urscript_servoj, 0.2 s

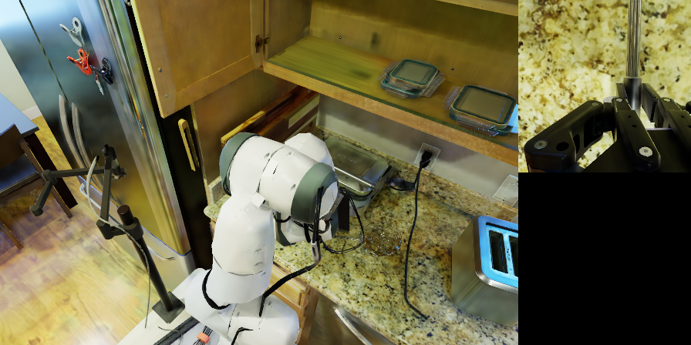R joints 13 9 -13 -152 -40 177 -78, 469 42 58, 26 -7 -96, -86 -48 -20, 17. Camera -203 -220 1051, 55 45 -70, 62 -78 -1
servoj([0.2344, 0.1646, -0.2234, -2.6554, -0.6951, 3.0820, -1.3571])
rq_move(203)

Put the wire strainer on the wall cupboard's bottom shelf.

servoj([0.2646, -0.0463, -0.1665, -2.7348, -0.5541, 2.8859, -1.3321])
rq_move(255)
